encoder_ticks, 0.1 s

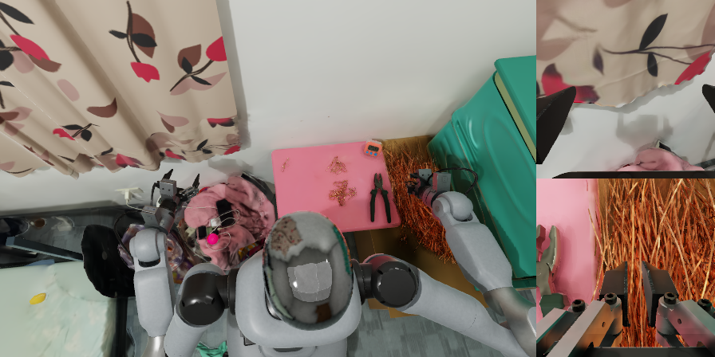R joints -130 28 82 115 77 -39 5, 371 -509 58, 59 -2 -81, -5 -100 -1, 13. L joints 98 -62 -69 -135 -39 34 23, 413 326 212, 92 -27 -29, -27 -96 4, 98. Camera -35 52 1177, 38 -1 -92, -7 -100 -2
568,2370,2979,3360,2928,1599,2110,13,3162,1337,1257,508,1601,2438,2307,98

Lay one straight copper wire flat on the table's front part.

538,2330,2974,3339,2966,1625,2142,12,3162,1337,1257,508,1601,2438,2307,98
